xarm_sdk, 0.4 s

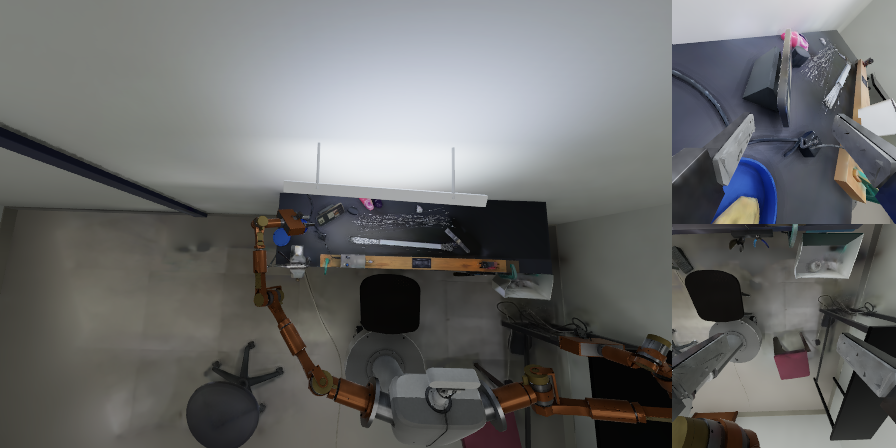R 205 -532 390, 1 -1 -100, -3 -100 1, 84. L 686 509 94, 18 -81 -56, -68 -51 53, 57. Camera 456 387 1507, 15 -1 -99, 3 -100 2
right.set_servo_cartesian([205.4, -532.4, 390.0, 179.5, -0.5, -1.5])
right.set_gripper_position(850)
left.set_servo_cartesian([685.6, 508.5, 93.6, 136.5, -39.8, -21.6])
left.set_gripper_position(578)

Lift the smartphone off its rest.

right.set_gripper_position(840)
left.set_servo_cartesian([696.8, 483.9, 71.9, 136.3, -39.7, -21.4])
left.set_gripper_position(495)
